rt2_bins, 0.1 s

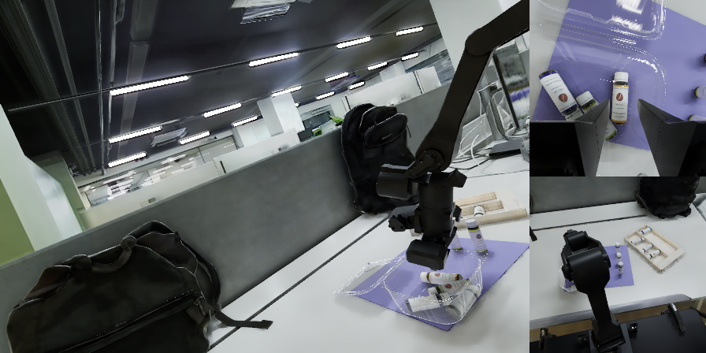R 346 47 62, 35 -7 -93, 18 -97 14, 33. Camera -24 583 398, 86 -51 -6, -49 -78 -38

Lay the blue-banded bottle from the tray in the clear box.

0 128 128 133 128 128 128 156
